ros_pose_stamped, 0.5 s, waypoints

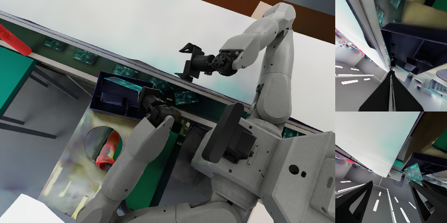R 399 -219 617, 78 0 -62, -26 90 -33, 89. L 482 -41 561, 73 -29 -62, -12 84 -54, 2. Camera 244 141 1275, 13 -23 -96, -86 -51 0
right_pose: {position: {x: 0.3991, y: -0.2190, z: 0.6171}, orientation: {x: -0.196, y: 0.879, z: -0.096, w: 0.424}}
right_gripper: {position: 0.0891}
left_pose: {position: {x: 0.4819, y: -0.0409, z: 0.5611}, orientation: {x: -0.165, y: 0.885, z: -0.234, w: 0.366}}
left_gripper: {position: 0.0022}

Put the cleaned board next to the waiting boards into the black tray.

right_pose: {position: {x: 0.3980, y: -0.2182, z: 0.6138}, orientation: {x: -0.196, y: 0.879, z: -0.095, w: 0.424}}
left_pose: {position: {x: 0.4990, y: -0.0389, z: 0.5681}, orientation: {x: -0.197, y: 0.873, z: -0.227, w: 0.385}}
left_gripper: {position: 0.0000}
